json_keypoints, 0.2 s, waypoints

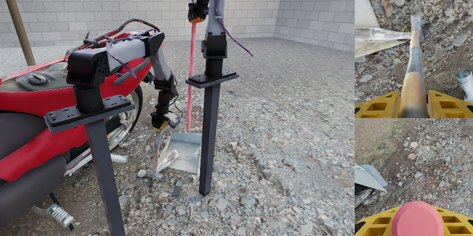R 380 -474 779, 70 -25 -67, -35 -94 -1, 23. L 234 -131 311, 4 17 -99, -37 92 14, 22. Camera -531 367 853, 69 -55 -47, -62 -78 0
{"right": {"points": [295.5, -443.8, 859.1, 387.2, -453.8, 779.4, 372.1, -494.3, 778.9]}, "left": {"points": [229.0, -150.9, 428.8, 225.8, -111.5, 313.5, 241.3, -150.4, 307.5]}}

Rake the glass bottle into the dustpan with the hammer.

{"right": {"points": [295.6, -443.9, 859.1, 383.4, -464.6, 779.3, 376.5, -483.3, 779.1]}, "left": {"points": [231.8, -170.1, 430.9, 234.7, -151.7, 312.0, 241.9, -170.3, 310.9]}}
